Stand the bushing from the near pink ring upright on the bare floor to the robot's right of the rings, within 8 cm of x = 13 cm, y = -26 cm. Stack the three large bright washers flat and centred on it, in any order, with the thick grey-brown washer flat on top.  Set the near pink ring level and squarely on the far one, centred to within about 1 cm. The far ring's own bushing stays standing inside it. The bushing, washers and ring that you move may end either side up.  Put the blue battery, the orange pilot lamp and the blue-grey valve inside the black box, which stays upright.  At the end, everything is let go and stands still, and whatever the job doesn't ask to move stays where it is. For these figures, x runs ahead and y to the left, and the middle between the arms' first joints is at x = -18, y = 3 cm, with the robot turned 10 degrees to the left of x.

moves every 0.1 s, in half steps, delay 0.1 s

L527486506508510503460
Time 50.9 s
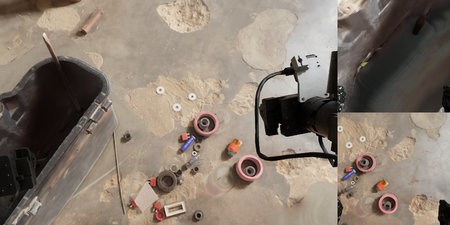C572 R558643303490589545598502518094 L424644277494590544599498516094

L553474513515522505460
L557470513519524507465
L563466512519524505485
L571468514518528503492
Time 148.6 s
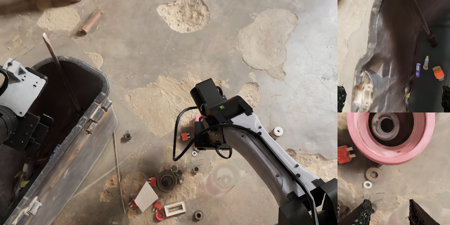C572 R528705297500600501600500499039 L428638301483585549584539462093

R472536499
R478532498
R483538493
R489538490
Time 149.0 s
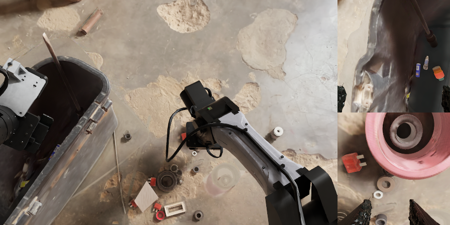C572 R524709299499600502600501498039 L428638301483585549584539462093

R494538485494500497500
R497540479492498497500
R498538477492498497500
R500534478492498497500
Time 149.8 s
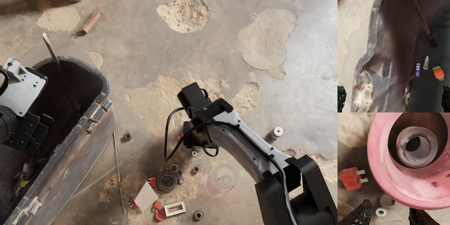C572 R522714301499600503600501498039 L428638301483585549584539462093

R500526474492498497500
R503522472492498497500
R503520472490498496500
R503520472490498496500
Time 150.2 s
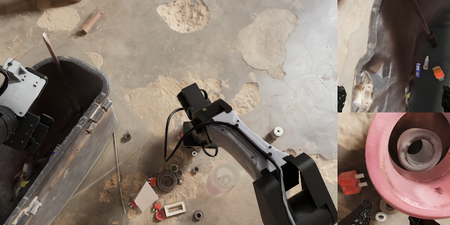C572 R522716301499600503600501498039 L428638301483585549584539462093

R503520472490498496500
R503518472492498497500
R502514476492498497500
R501510484
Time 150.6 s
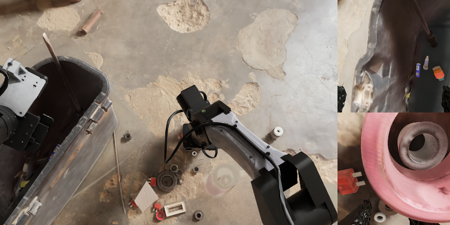C572 R522717300499600502600501498039 L428638301483585549584539462093

R501504492
R503502494
R503500496
hold
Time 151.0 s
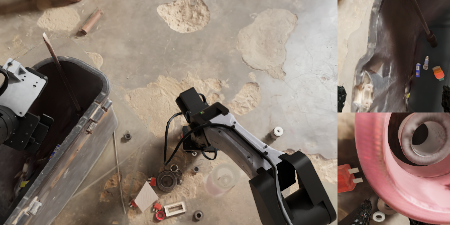C572 R522718299500600500600500499039 L428638301483585549584539462093

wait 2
R499500492
R500502486
R500502486
R499500492
R496496501
R495494503506500503500
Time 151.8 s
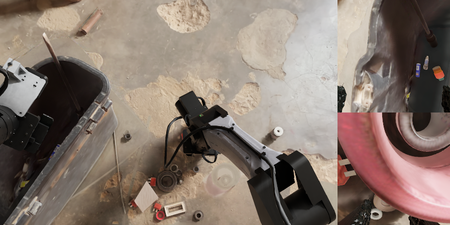C572 R523719296501600498600499499039 L428638301483585549584539462093

R495494503506500503500
R495494503506500503500
R495494503
R495494503
R495494503
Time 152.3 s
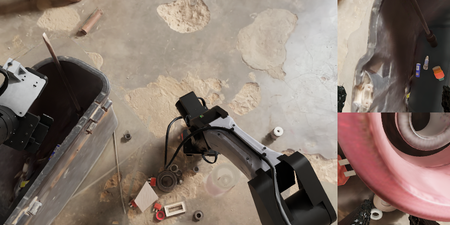C572 R523719296501600499600499498039 L428638301483585549584539462093

R497494504
R497494506
R499494506
R499494506
R499494506
R499496504
R499496504
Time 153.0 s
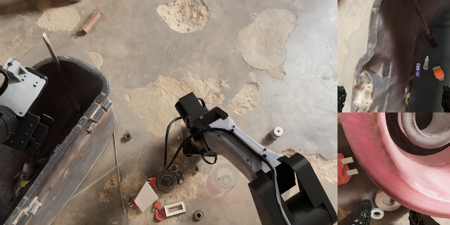C572 R522719296501600500600499499039 L428638301483585549584539462093

R499498504
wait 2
R501498508
R500498512
R500502510498500500500
R500506510
R501510506496500497500
R502512502
R502512502
R502512502
R502512502496500497476
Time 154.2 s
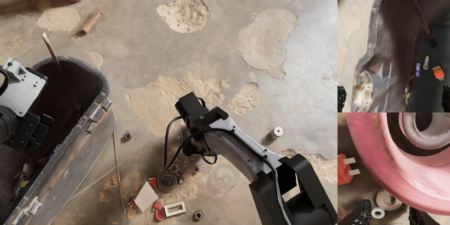C572 R522719296500600500600500499039 L428638301483585549584539462093

R501512504496500497476
R502512502496500497487
R502510502496500497493
R500510500496500497493
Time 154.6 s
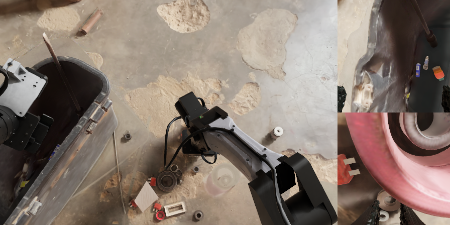C572 R522719296501600499600499499022 L428638301483585549584539462093

R502510498496500499493
R500482502500500500490
R497454506
R497454508
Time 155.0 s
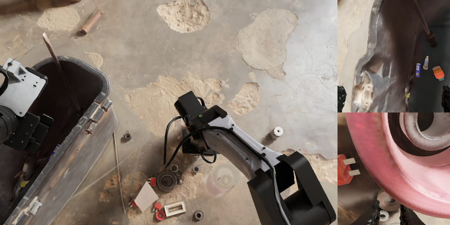C572 R522719297501600499600499499022 L428638301483585549584539462093

R500462500
R508476487
R511480484
R508480485
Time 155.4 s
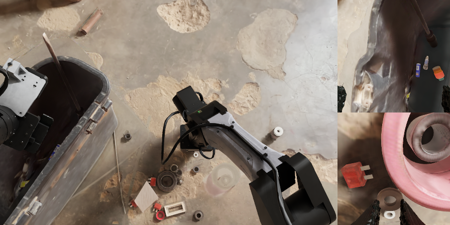C572 R521716299500600501600500499022 L428638301483585549584539462093

R508480487
R506480491
R503482496
R500486500
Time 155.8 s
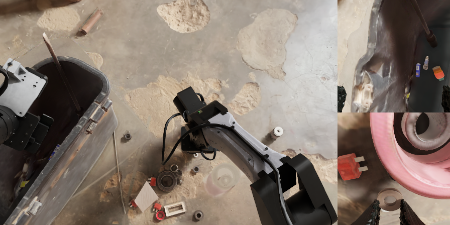C572 R522715297501600498600499499022 L428638301483585549584539462093

R500492502
R499498504
hold
hold
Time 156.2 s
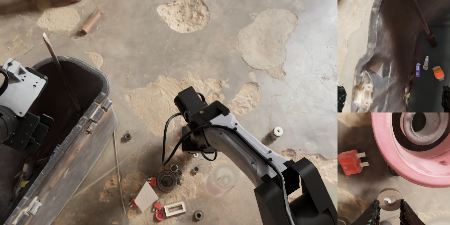C572 R522713297501600499600499499022 L428638301483585549584539462093

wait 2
R508476501500494500490
R516452499500488500490
R540436502500476500490
R562434502498466500490
R581448499496456497490
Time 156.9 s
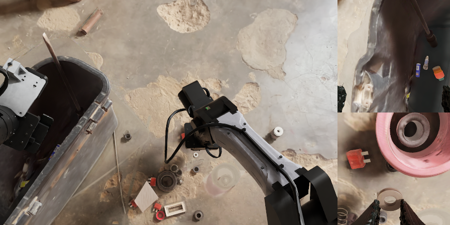C572 R524706299499600501600501504022 L428638301483585549584539462093

R588464494495448495490
R560480490494456497490
R556486493494452497490
R559488495496446497490
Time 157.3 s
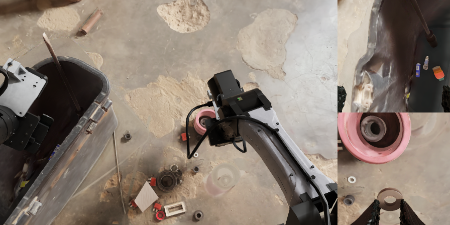C572 R537700300500600501597500524022 L428638301483585549584539462093

R573488500496442497490
R578484505498440498490
R576488504498436498490
R574490504500434498490
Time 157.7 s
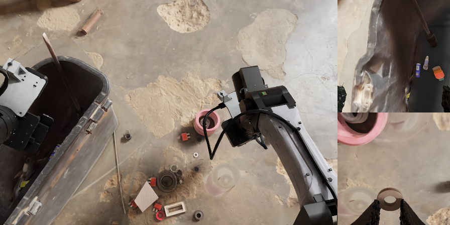C572 R548698301500600500590500544022 L428638301483585549584539462093

R580494505500432498490
R582494507500432498490
R586500508498436498490
R586504510498438498490
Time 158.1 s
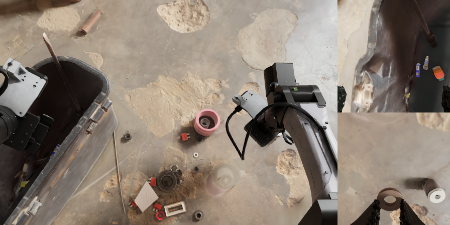C572 R562696303500600501575499567022 L428638301483585549584539462093

R570510505496448497490
R566524507494456499490
R564534506492462499490
R550536506492472499490
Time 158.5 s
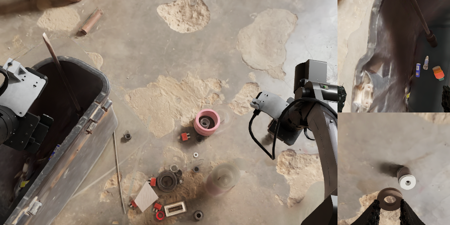C572 R574695304500600503559497581022 L428638301483585549584539462093

R537542510494482499490
R526546516498488500490
R519544517498494500490
R516548515
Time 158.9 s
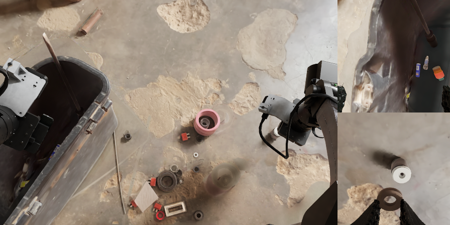C572 R579698304500600501552499585022 L428638301483585549584539462093

R510550512
R507550509
R506554503
R504556499
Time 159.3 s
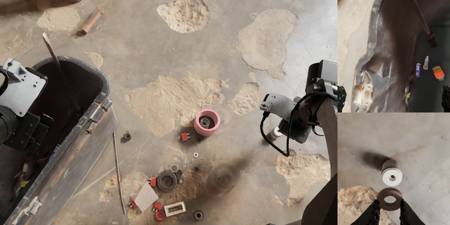C572 R581701307501600503551497586022 L428638301483585549584539462093

R503554496494500501490
R503554496494500501490
R503552494
R503552494494500501490
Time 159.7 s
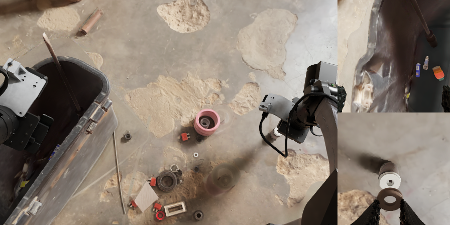C572 R581703307501600503551497586022 L428638301483585549584539462093

R501550494494500501490
R501546494494500501490
R501542492494500501490
R501540492492500501490
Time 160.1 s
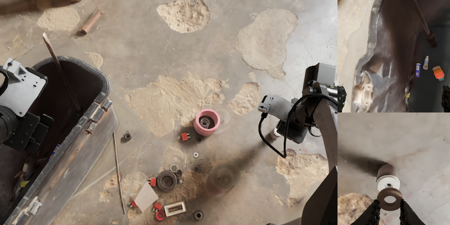C572 R581705308501600504551496586022 L428638301483585549584539462093

R502540490492500501490
R502538490492500501490
R502532490494500501490
R501516496
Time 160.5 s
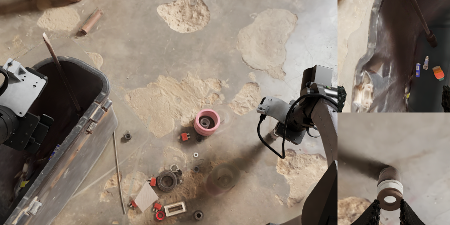C572 R581708307500600501551499586022 L428638301483585549584539462093

R502504500
hold
hold
hold
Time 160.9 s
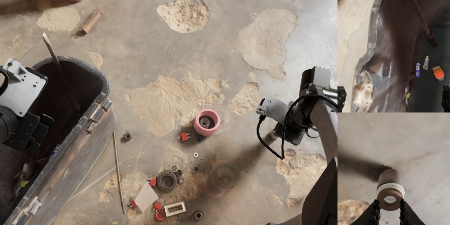C572 R581710307500600501551499586022 L428638301483585549584539462093

hold
R501504496
R503506496
R505504497
R502502500
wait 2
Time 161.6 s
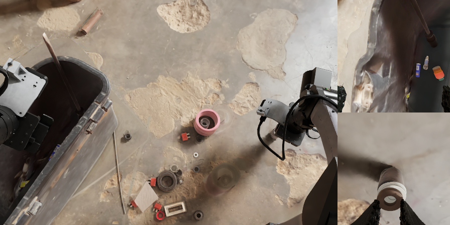C572 R582710306500600500551499586022 L428638301483585549584539462093

R500502500502498500518
R500502500502498500518
R500502500500500500513
hold
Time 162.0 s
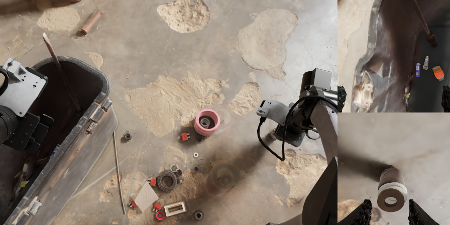C572 R582711306500600500551499586038 L428638301483585549584539462093

hold
hold
R500470500500500500540
R498444498500500500540
R496418489500500500536
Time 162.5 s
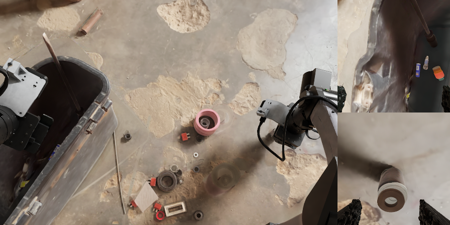C572 R582710306500600500551500586077 L428638301483585549584539462093

R493402481502500500516
R488394462502500500508
R482394450
R485422457
